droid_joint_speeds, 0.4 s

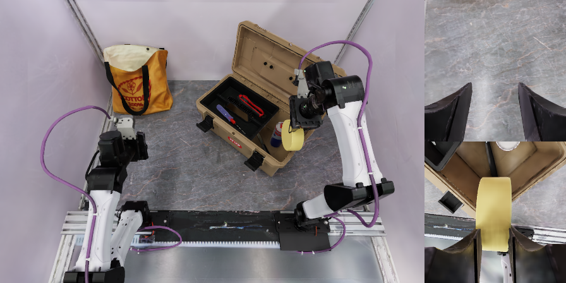R joints 10 86 110 -93 -3 7, 247 -240 302, 34 13 -93, 11 -99 -9, 29. L joints 1 37 44 -41 0 1, 229 310 213, 84 2 -55, 2 -100 -1, 56. Camera -166 9 954, 49 3 -87, 1 -100 -3

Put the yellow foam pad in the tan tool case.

[0.11, 0.13, 0.09, 0.01, 0.04, 0.08, 0.71, 0.00, 0.00, 0.00, 0.00, 0.00, 0.00, 0.31]
